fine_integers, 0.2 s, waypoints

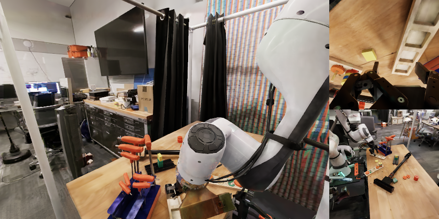R 374 133 58, 34 -30 -89, 54 84 -7, 66. Camera 140 457 474, 68 -69 -24, -71 -70 -2
37422,13253,5796,7357,26013,-2730,6562

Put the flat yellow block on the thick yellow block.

36868,9786,6281,6233,28222,-1775,6599
